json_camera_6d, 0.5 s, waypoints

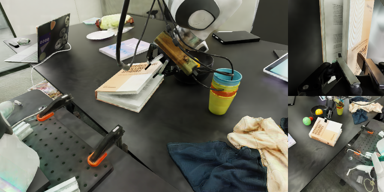R 29 -94 653, -54 46 70, -71 -70 -8, 39. Camera 401, -2 -81 -59
{"arm": {"position": [0.029, -0.094, 0.653], "rotation": [-0.455, 0.539, -0.709, -0.705, -0.704, -0.083], "gripper": 0.039}}

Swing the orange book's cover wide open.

{"arm": {"position": [0.007, -0.135, 0.635], "rotation": [-0.448, 0.536, -0.716, -0.783, -0.622, 0.024], "gripper": 0.039}}
